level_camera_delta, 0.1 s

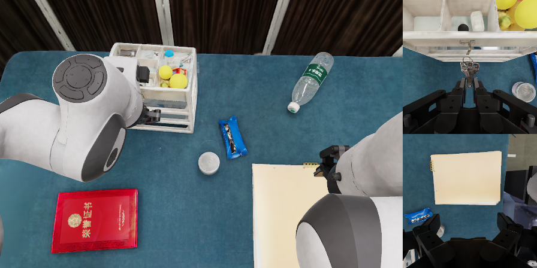R 211 537 84, -1 100 -1, 0 -1 -100, 85. L -152 655 292, 2 97 25, 100 0 -8, 10. Camera 858, -1 93 36, 100 1 0

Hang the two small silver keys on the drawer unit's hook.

L503505511500500499490
